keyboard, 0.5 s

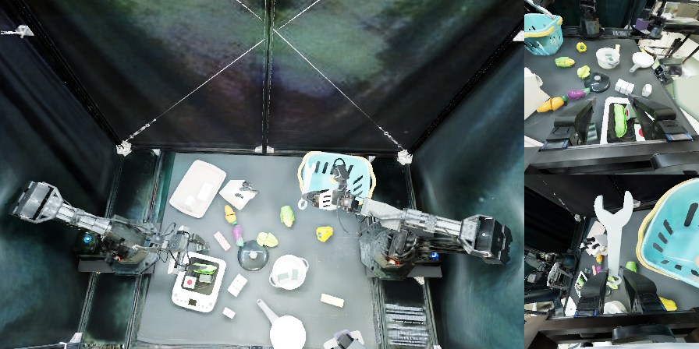R 160 1043 385, -71 58 41, 70 65 30, 20. L -174 1111 194, 89 43 -15, -12 -9 -99, 60. Camera 1248, 1 91 41, 100 -1 0

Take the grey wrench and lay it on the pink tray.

R> a44 r22 s38 i25 q22 j6 x20 L> d50 r90 w50 i1 q5 l16 x15
